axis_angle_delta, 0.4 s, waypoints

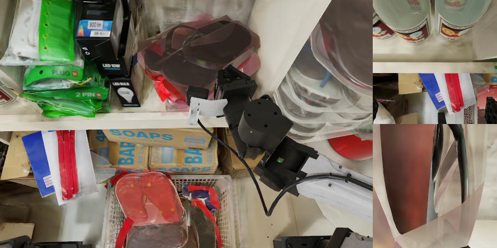R 375 -90 627, 97 22 -5, 6 -4 100, 22. L 277 416 639, 47 -1 -88, -1 -100 1, 94. Camera 58 -2 1060, 40 -2 -92, -2 -100 1

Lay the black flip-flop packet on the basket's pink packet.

right position: 0.0 -0.1 -0.8; rotation: -0.78 0.62 -0.06 1.9; gripper: 0.0
left position: 0.0 0.0 0.0
